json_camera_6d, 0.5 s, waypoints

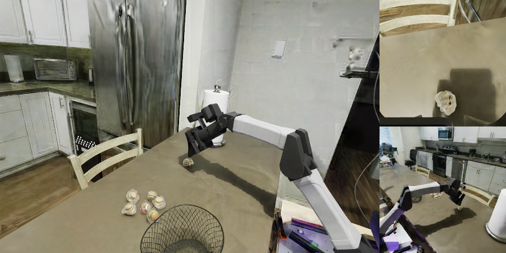R 22 119 878, -62 43 66, 63 -22 74, 63. Camera 499, 7 -93 -35
{"arm": {"position": [0.022, 0.119, 0.878], "rotation": [-0.461, -0.878, 0.132, 0.635, -0.222, 0.740], "gripper": 0.063}}

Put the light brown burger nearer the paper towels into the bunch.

{"arm": {"position": [-0.006, 0.169, 0.929], "rotation": [-0.422, -0.900, 0.112, 0.655, -0.217, 0.724], "gripper": 0.064}}
